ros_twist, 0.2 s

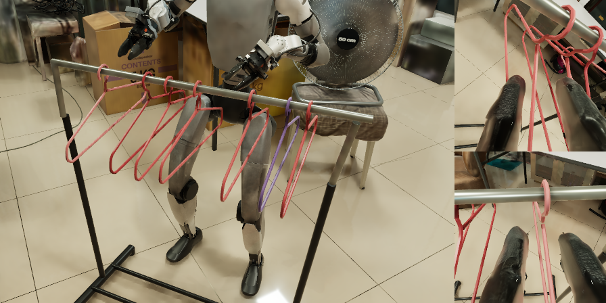R 313 -202 928, 93 0 -36, -1 -100 -1, 26. L 270 96 899, 88 -34 -34, -11 -83 55, 26. Camera 1146 467 1317, -77 -33 -55, -42 91 5

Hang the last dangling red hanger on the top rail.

right_twist: {linear: {x: 0.000, y: 0.000, z: 0.000}, angular: {x: 0.00, y: 0.01, z: -0.01}}
right_gripper: {position: 0.027}
left_twist: {linear: {x: 0.000, y: 0.000, z: 0.000}, angular: {x: 0.00, y: 0.00, z: 0.00}}
left_gripper: {position: 0.027}
